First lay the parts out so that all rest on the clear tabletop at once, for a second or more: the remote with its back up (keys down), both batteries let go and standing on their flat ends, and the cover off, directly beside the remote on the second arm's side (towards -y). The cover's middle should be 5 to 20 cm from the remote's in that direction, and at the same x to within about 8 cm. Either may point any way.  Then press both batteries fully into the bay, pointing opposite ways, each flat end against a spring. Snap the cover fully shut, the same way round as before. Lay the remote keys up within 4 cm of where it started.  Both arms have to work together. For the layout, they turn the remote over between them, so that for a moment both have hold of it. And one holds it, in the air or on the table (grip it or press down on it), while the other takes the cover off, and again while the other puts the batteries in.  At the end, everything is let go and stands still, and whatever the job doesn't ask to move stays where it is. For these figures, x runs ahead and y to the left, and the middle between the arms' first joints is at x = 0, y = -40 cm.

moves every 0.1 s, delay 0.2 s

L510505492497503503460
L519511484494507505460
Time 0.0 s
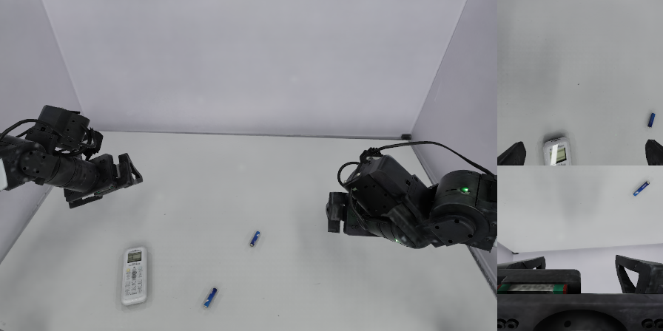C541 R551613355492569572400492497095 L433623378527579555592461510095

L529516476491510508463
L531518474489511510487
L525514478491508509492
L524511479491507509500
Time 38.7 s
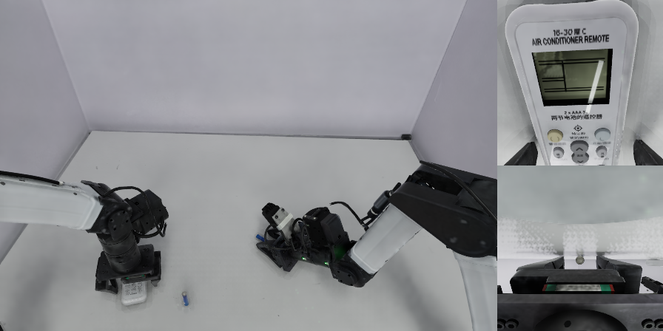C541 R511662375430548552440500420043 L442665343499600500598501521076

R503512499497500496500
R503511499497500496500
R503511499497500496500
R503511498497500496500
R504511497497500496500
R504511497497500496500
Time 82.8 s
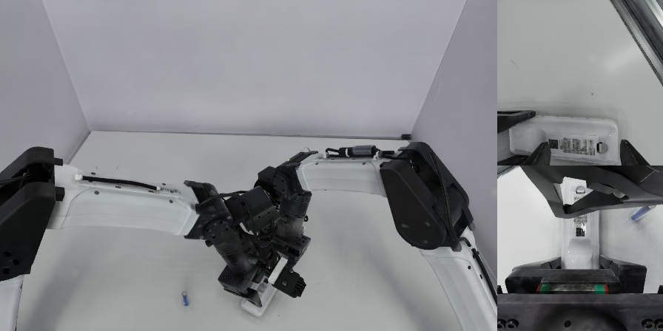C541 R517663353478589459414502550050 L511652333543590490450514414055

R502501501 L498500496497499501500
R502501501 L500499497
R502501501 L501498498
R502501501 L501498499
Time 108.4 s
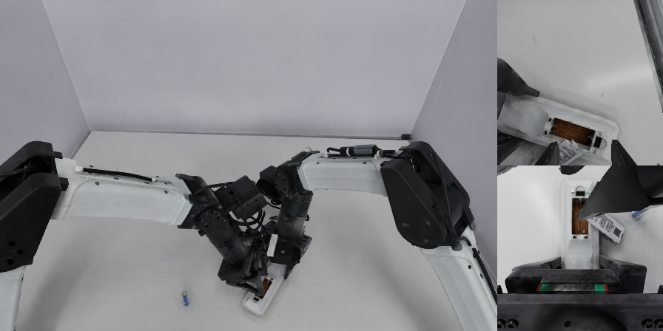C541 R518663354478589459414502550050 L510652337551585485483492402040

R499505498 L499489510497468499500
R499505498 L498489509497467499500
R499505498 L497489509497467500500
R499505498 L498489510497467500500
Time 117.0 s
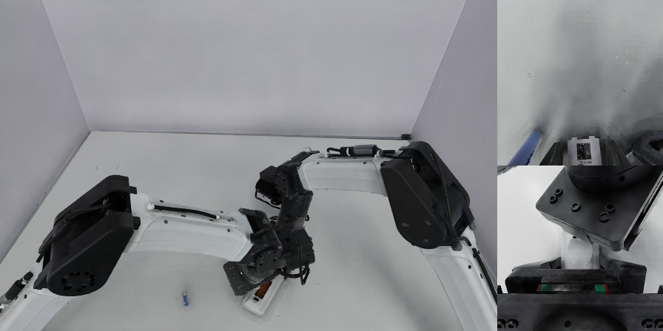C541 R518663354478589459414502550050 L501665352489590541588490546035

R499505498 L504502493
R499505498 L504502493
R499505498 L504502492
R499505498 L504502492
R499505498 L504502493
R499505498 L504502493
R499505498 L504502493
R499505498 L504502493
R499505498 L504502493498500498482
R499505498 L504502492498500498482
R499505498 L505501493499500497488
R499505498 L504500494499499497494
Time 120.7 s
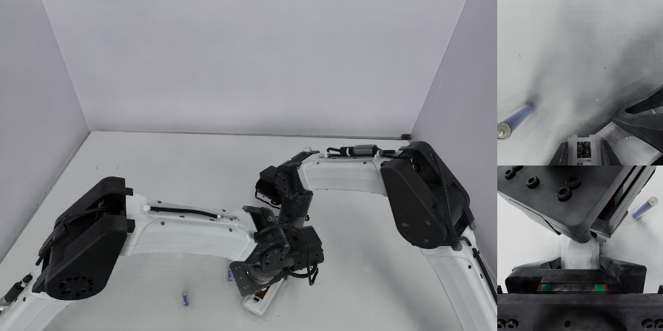C541 R518663354478589459414502550050 L505660348492591540591490541024

R499505499 L513462484511526500500
R498505499 L514461489512525498500
R498505499 L519461489513526497500
R498505499 L520462492514526497500
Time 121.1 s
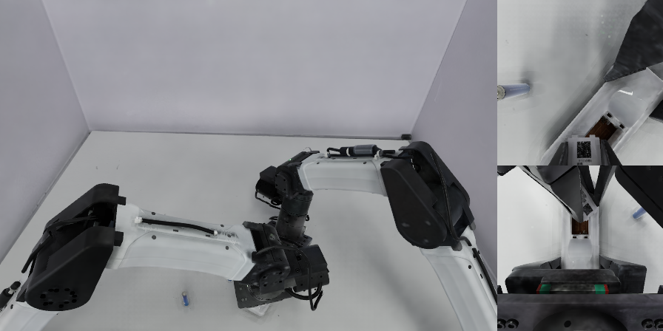C541 R518663354478589459413502550050 L508659341499590543598493518024

R498505499 L523463498515525497500
R498505499 L524464502515525497500
R498505499 L526466505515525497500
R498505499 L526467507515525497500
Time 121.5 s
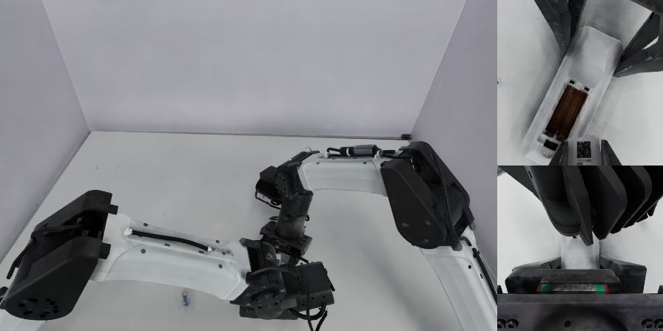C541 R518663354478589459413502550050 L514658335510588546599493491024

R498505499 L527468509515525497500
R498505499 L528469511515525497500
R498505499 L529470510514525496500
R498505499 L529473509514525497500
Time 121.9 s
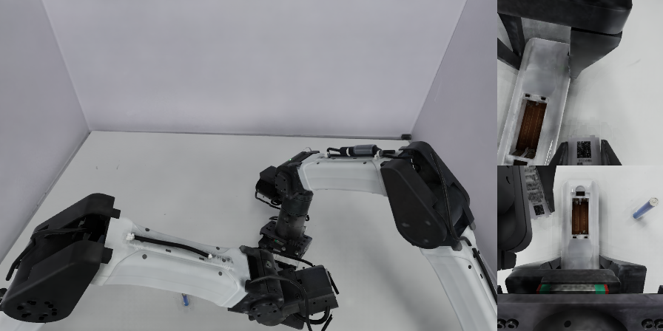C541 R518663354478589459413502550050 L522658334522585548594495466024

R498505499 L529476507513525497500
R498505499 L530479505512526497500
R498505499 L529483505511526498500
R498505499 L527488506510525499500
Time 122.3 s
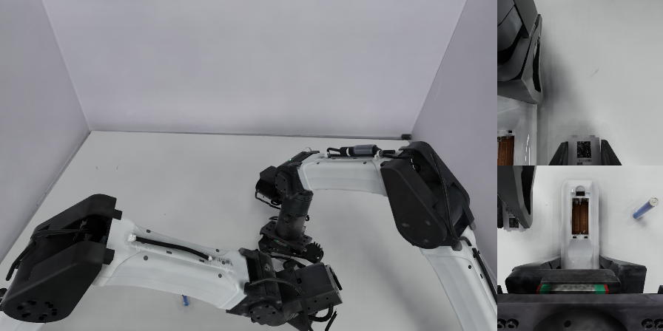C541 R518663354478589459413502550050 L529656335535580549582499442024

R498505499 L520490507508518499500
R498505499 L515494508506511499500
R498505499 L511495507505506498500
R498505499 L509494507504503497500
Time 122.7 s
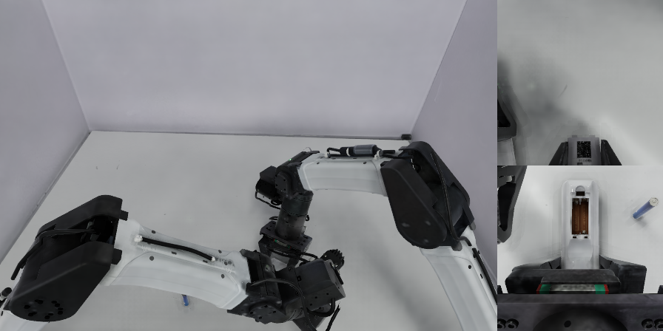C541 R518663354478589459413502550050 L536657334545578544566504425024

R498505499 L508494507503501496500
R498505499 L507493507503500496500
R498505499 L506494507503499496500
R498505499 L506495508503499497500
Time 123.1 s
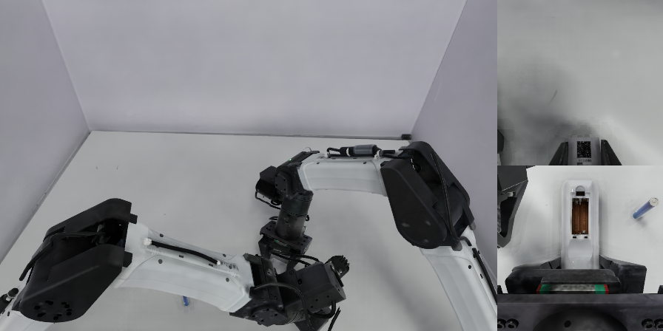C541 R518663354478589459413502550050 L538660334547577543562505421024

R498505499 L505494508502498497500
R498505499 L504491508502498497500
R498505499 L504487508502498497500
R498505499 L504484508502498496500
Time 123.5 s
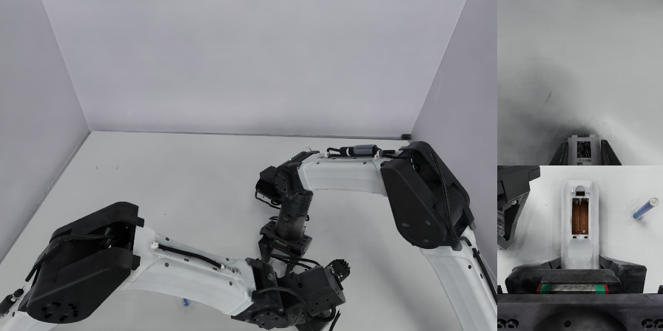C541 R518663354478589459413502550050 L539663334548577542561506421024

R498505499 L504484508502498496500
R498505499 L503484508502497496500
R498505499 L503485507502497497500
R498505499 L502485506502498497500
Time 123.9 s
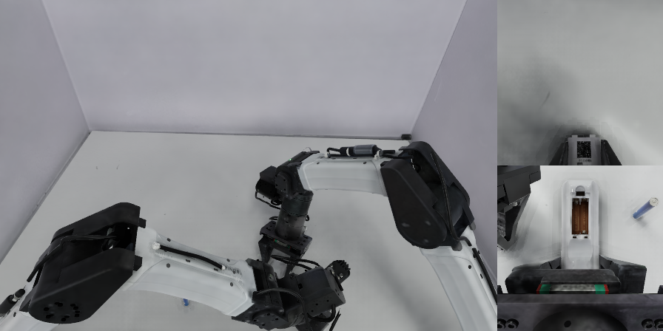C541 R518663354478589459413502550050 L539663334548577542561506421024

R498505499 L503486505502498497500
R498505499 L503486504502498497500
R498505499 L503486503502498497500
R498505499 L503487502501499497500
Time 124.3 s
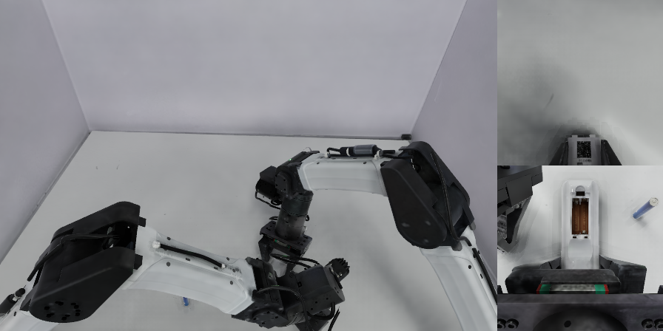C541 R518663354478589459413502550050 L539663335548577543561506421024

R498505499 L504488501
R498505499 L504488501
R498505499 L503491500
R498505499 L501495500
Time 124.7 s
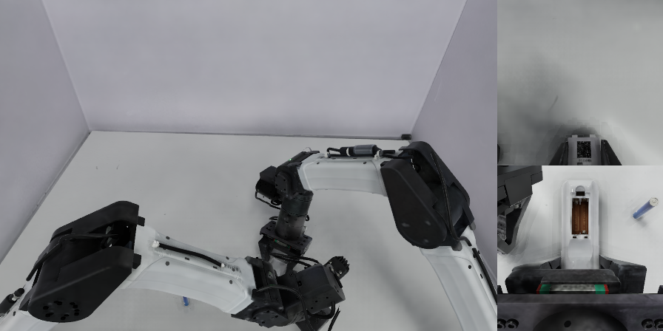C541 R518663354478589459413502550050 L539661335548576544562507422024

R498505499
R498505499 L499503500
R498505499 L499504500
R498505499 L499504500
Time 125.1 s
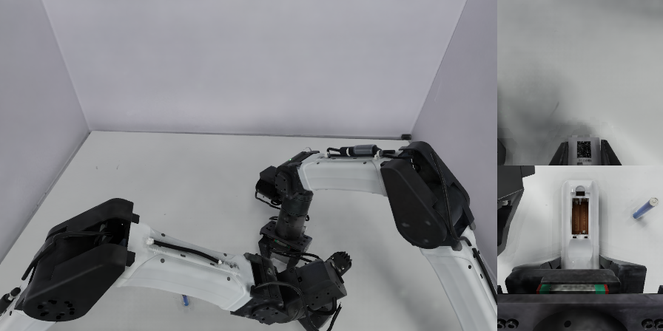C541 R518663354478589459413502550050 L540658336550574545562505422024

R498505499 L499504499
R498505499 L499504499
R498505499 L499504499
R498505499 L499504499
R498505499 L499504499
R498505499 L499510499
R498505499 L499515499
R498505499 L499520499
R498505499 L497521499
R498505499 L495526498499500504500
R498505499 L494529498499500505500
R498505499 L493533498499500505500
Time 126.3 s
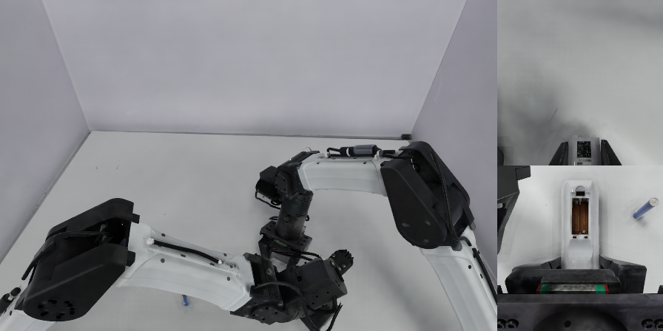C541 R518663354478589459413502550050 L541657336552572545562504422024

R498505499 L493533498499500505500
R498505499 L492534498499500505500
R498505499 L492534498499500505500
R498505499 L492532498499500505500
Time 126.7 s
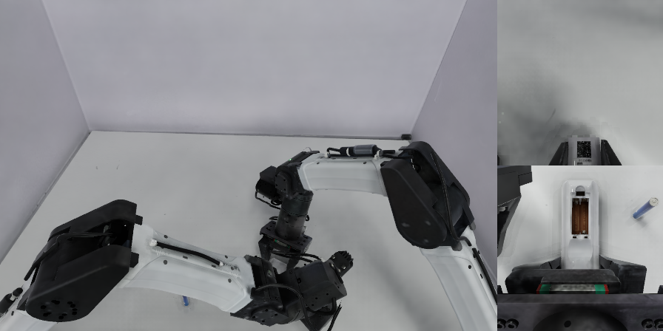C541 R518663354478589459413502550050 L542659336552572545562504422024

R498505499 L492531498499500505500
R498505499 L492529498499500506500
R498505499 L492527498499500506500
R498505499 L492526498499500506500
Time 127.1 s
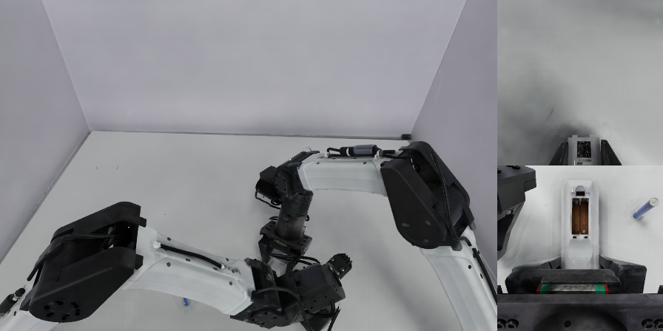C541 R518663354478589459413502550050 L542661336553572545562503422024

R498505499 L492526498499500506500
R498505499 L492523498499500505500
R498505499 L494516498499500504500
R498505499 L494511498499500503500
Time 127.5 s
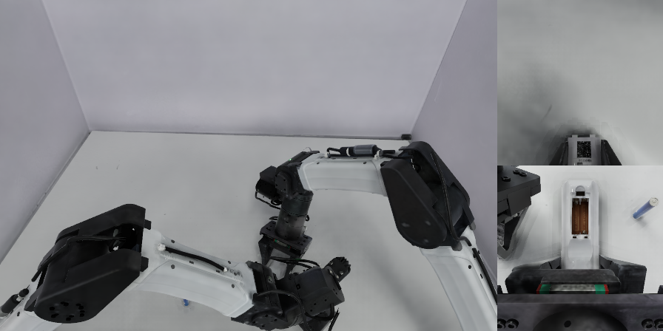C541 R518663354478589459413502550050 L541664336551573545562504422024

R498505499 L494511498499500504500
R498505499 L494511498499500503500
R498505499 L494511498499500503500
R498505499 L494510498499500503500
R498505499 L494510498499500504500
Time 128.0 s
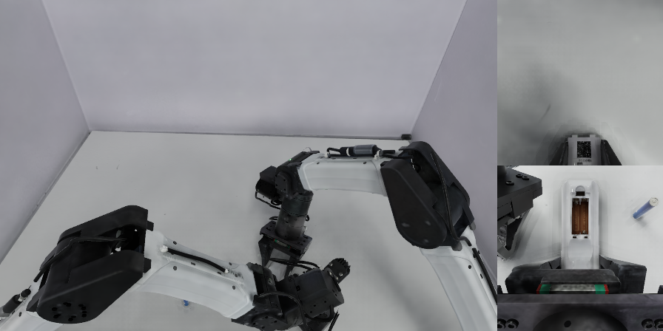C541 R518663354478589459413502550050 L541664336552573545563504422024

R498505499 L494510498499501504500
R498505499 L494510498499501504500
R498505499 L494510498499501504500
R498505499 L494510498499501504500
R498505499 L494510498499501504500
R498505499 L494510498499501504500
R498505499 L494510498499501504500
R498505499 L494510498499501504500
R498505499 L494509498499501504500
R499505499 L494509498499501504500
R498502500 L498506499500500502500
R497500500500500501490 L502502500500500500500
R497500500500500501516 L502502500500500500519
R497500500500500501516 L501502500500500500519
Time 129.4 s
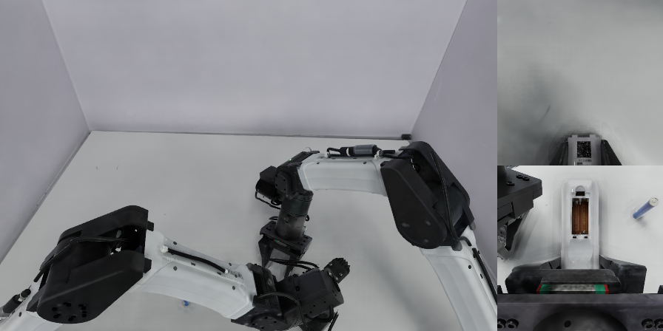C541 R518663354478589459413502550050 L541664336552572545563504422024

R497500500500500501513 L502502500499500500515
R492499502502500503500 L503502497
R492499503502500504500 L503502497
R492499503502500504500 L503502497
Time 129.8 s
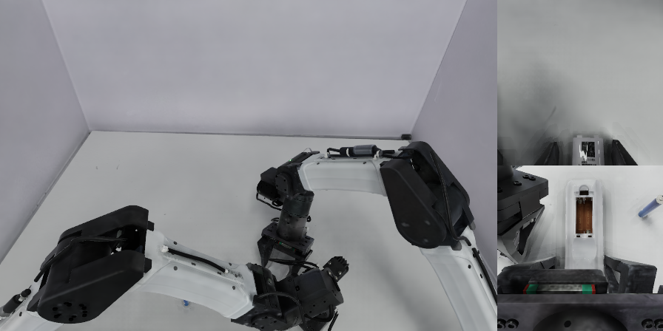C541 R519664353480589458414504550064 L541664337551572547564505423041

R492499502502500504500 L503502497
R492499502502500503500 L503502497
R492499503502500503500 L503502497
R492499503502500503500 L503502497
R492499503502500503500 L503487497
R492499503502500503500 L503472497
R492499502502500503500 L503469497
R492499503502500503500 L502455497
R492499503502500503500 L501441497500502497500
R492499503502500503500 L500427497500502495500
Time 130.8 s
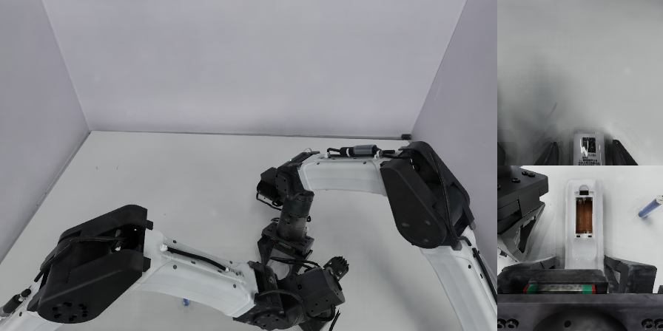C541 R519664353480589458414504550064 L540664337548574546564506423042

R492499502502500503500 L504428498501501493500
R492499502502500503500 L513429500502501489500
R492499503502500503500 L521431502502501485500
R492499503502500503500 L510429500498497486500
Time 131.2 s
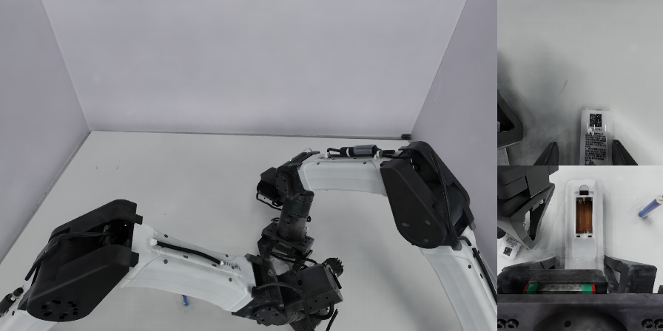C541 R519664353480589458414504550064 L534663335540580544563511423042

R492499503502500503500 L511429501498497485500
R492499502502500503500 L514428501499498484500
R492499502502500503500 L521429503501498482500
R492499503502500503500 L509430502497495485500
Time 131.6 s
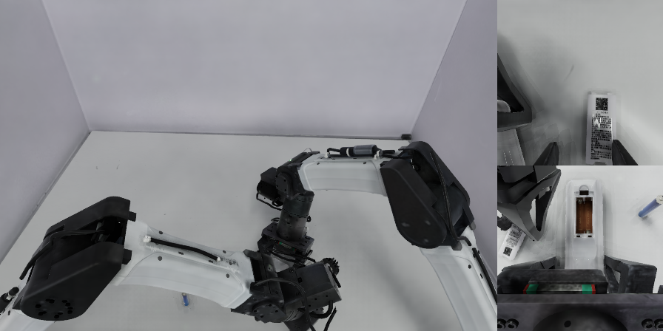C541 R519664353480589458414504550064 L531662334536583542563511423042

R492499503502500503500 L505432502496494487500
R492499503502500503500 L493430500493492489500
R492499502502500503500 L501430502495493486500
R492499502502500503500 L493432500493491488500
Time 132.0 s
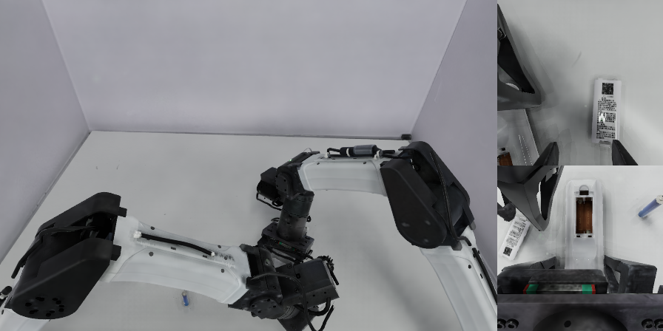C541 R519664353480589458414504550064 L527660333531586539565511425042

R492499503502500503500 L494438500494492488500
R492499503502500503500 L484444497491490492500
R492499503502500503500 L477446496489489494500
R492499502502500503500 L478449496490490494500
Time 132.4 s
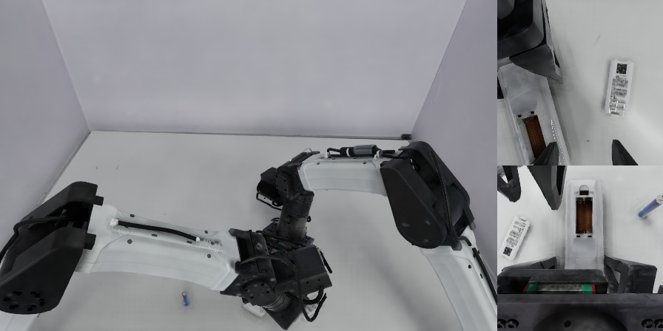C541 R519664353480589458414504550064 L520655332526590535570507429042

R492499503502500503500 L473453497488489495500
R492499502502500503500 L470456497488488496500
R492499503502500503500 L474459498489490495500
R492499503502500503500 L472463500489489496500
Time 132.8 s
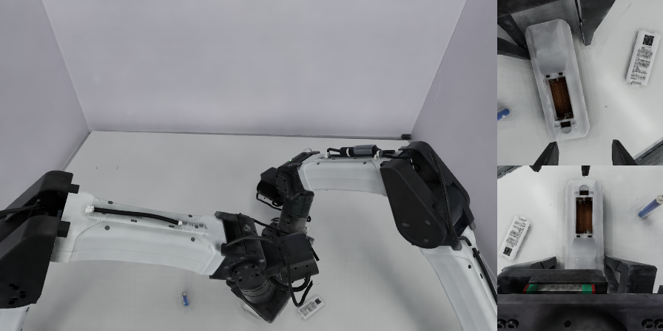C541 R519664353480589458414504550064 L510652330516595526577505436042

R492499503502500503500 L471466501488489496500
R492499502502500503500 L476468502490490495500
R492499503502500503500 L474471505489490496500
R492499503502500503500 L473473506489490497500
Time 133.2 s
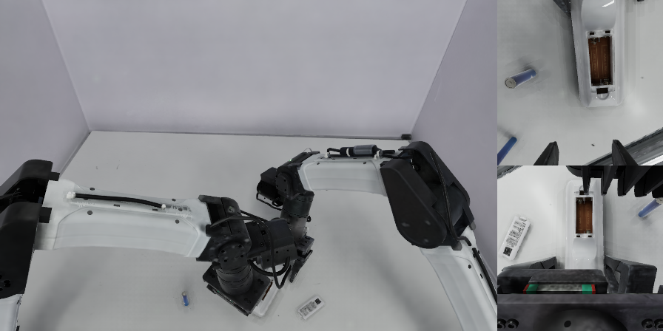C541 R519664353480589458414504550064 L497651330505599515583504445042

R492499503502500503500 L479473505490491496500
R492499502502500503500 L477475506490491496500
R492499502502500503500 L480475505491492496500
R492499503502500503500 L481476505492492495500
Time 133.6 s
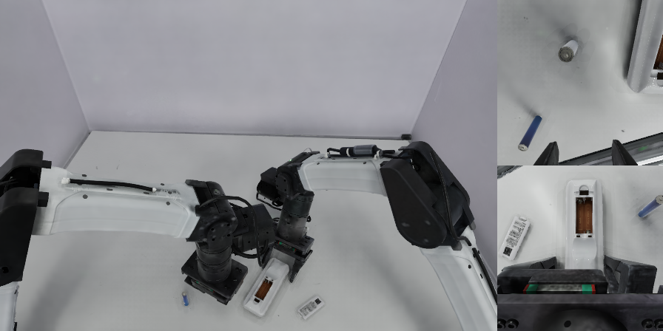C541 R519664353480589458414504550064 L485653332496600502588505454042

R492499503502500503500 L489474505495494494500
R492499503502500503500 L493475504497496493500
R492499503502500503500 L497474504498498492500
R492499503502500503500 L497475504499498492500
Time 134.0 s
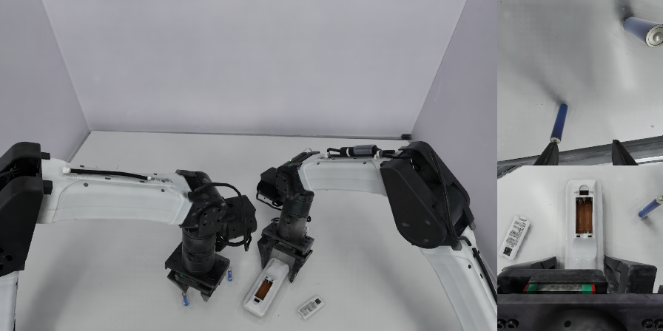C541 R519664353480589458414504550064 L476654333489599491592506462042

R492499503502500503500 L498475506499498492500
R492499503502500503500 L500476506500499492500
R492499503502500503500 L502476506500500491500
R492499503502500503500 L502477505501500491500
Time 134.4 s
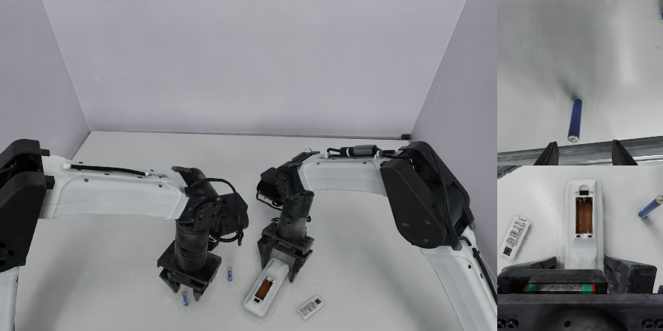C541 R519664353480589458414504550064 L472655333487598485594508466042

R492499503502500503500 L502478505501500492500
R492499503502500503500 L504477505502500492500
R492499502502500503500 L507476505502501491500
R492499503502500503500 L509476505503501490500
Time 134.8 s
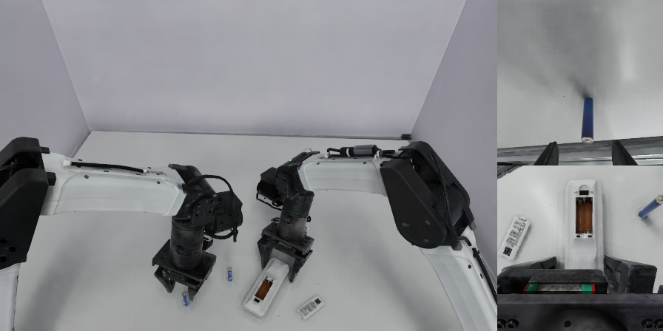C541 R519664353480589458414504550064 L469655334485597482594508468042

R492499503502500503500 L511476505503502490500
R492499503502500503500 L511477506504502490500
R492499502502500503500 L511476506504502490500
R492499503502500503500 L511477506504501490500
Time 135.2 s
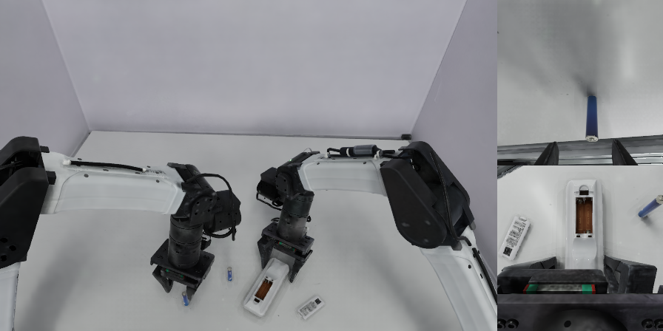C541 R519664353480589458414504550064 L468655333485597480594508468042

R492499503502500503500 L510480506504501491500
R492499502502500503500 L509486505503500494500
R492499503502500503500 L506495503502500497500
R492499503502500503500 L503501501
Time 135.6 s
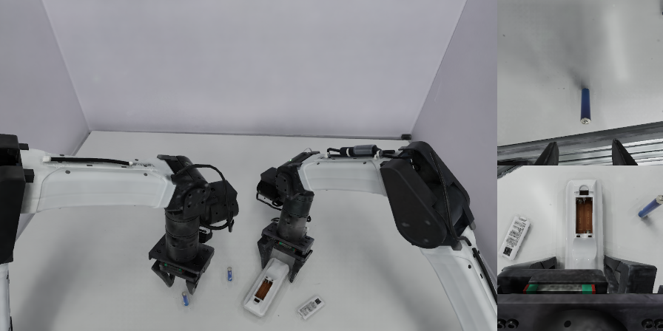C541 R519664353480589458414504550064 L470649334492598483594502467042

R492499503502500503500 L500504500
R492499503502500503500 L500504500
R492499503502500503500 L500504500
R492499502502500503500 L500504500
R492499503502500503500 L500504500
R492499502502500503500 L500504500
R492499503502500503500 L500504499
R492499503502500503500 L499503499
